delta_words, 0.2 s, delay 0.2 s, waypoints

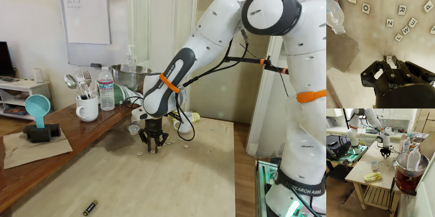R -27 502 761, 0 100 0, 95 0 -31, 31. Camera 517, 1 37 93, 100 -4 0

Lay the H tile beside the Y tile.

R right 1 up 11 tipaway 0 close 1
